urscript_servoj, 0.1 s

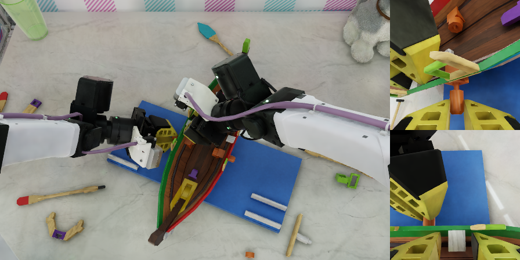R joints 37 108 70 -13 -21 -23, 349 26 93, 26 63 -73, 92 -39 0, 26. L joints -15 108 48 8 57 100, 333 73 67, 11 -89 -44, -64 27 -72, 11. Camera 12 2 714, 46 3 -89, 1 -100 -2
servoj([0.6446, 1.8923, 1.2184, -0.2196, -0.3578, -0.3977]) # right
rq_move(184) # right
servoj([-0.2668, 1.8827, 0.8413, 0.1414, 0.9865, 1.7442]) # left
rq_move(225) # left

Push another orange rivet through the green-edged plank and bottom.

rq_move(181) # right
servoj([-0.2944, 1.8795, 0.8271, 0.1841, 0.9697, 1.6967]) # left
rq_move(255) # left
